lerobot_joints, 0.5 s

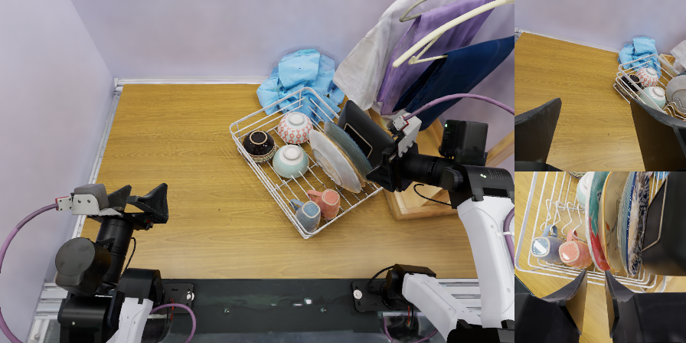R joints -6 56 58 -51 -41 -32, 243 -233 225, 57 59 -57, 68 -73 -8, 20. L joints -5 0 30 -27 2 -18, 182 277 271, 99 -11 3, -11 -94 31, 86. Camera -111 42 853, 49 -1 -87, -1 -100 0
{"right_j1.pos": -6.5, "right_j2.pos": 55.8, "right_j3.pos": 57.7, "right_j4.pos": -50.9, "right_j5.pos": -40.6, "right_j6.pos": -31.6, "right_grip.pos": 24, "left_j1.pos": -4.7, "left_j2.pos": 0.3, "left_j3.pos": 29.8, "left_j4.pos": -26.9, "left_j5.pos": 2.0, "left_j6.pos": -18.2, "left_grip.pos": 100}

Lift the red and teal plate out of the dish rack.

{"right_j1.pos": -4.2, "right_j2.pos": 60.3, "right_j3.pos": 60.8, "right_j4.pos": -55.0, "right_j5.pos": -39.7, "right_j6.pos": -37.7, "right_grip.pos": 23, "left_j1.pos": -4.7, "left_j2.pos": 0.3, "left_j3.pos": 29.8, "left_j4.pos": -26.9, "left_j5.pos": 2.0, "left_j6.pos": -18.2, "left_grip.pos": 100}
